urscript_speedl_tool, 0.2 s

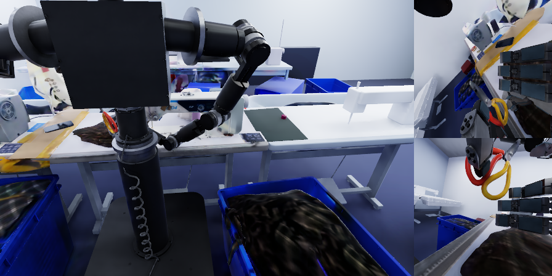R -469 495 992, -60 3 -80, 69 -48 -54, 35, tips -107 -56 137, -126 -132 128, -81 -125 126, -52 -136 120. L -498 385 1033, -68 37 -64, -48 43 76, 48, tips -110 62 134, -112 117 134, -88 136 134, -65 156 127. Camera 621, 0 49 87, 100 0 0

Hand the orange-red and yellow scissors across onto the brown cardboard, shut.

speedl(in_tool([0.000, 0.000, 0.000, 0.00, 0.00, 0.00]), a=5) # right
rq_move(182) # right
set_thumb([0.000, 0.000, 0.000]) # right
set_index([0.000, 0.000, 0.000]) # right
set_middle([0.000, 0.000, 0.000]) # right
set_ring([0.000, 0.000, 0.000]) # right
speedl(in_tool([-0.066, -0.032, 0.130, -0.09, -0.05, -0.06]), a=5) # left
rq_move(149) # left
set_thumb([0.000, 0.000, 0.000]) # left
set_index([0.000, 0.000, 0.000]) # left
set_middle([0.000, 0.000, 0.000]) # left
set_ring([0.000, 0.000, 0.000]) # left
